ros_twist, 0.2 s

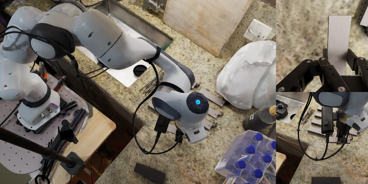R 635 233 211, 1 0 -100, -26 96 0, 34. Camera 627 -63 1157, -24 33 -91, 81 59 0

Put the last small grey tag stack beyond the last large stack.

twist: {linear: {x: 0.077, y: 0.114, z: -0.036}, angular: {x: 0.01, y: -0.02, z: -0.58}}
gripper: {position: 0.000}
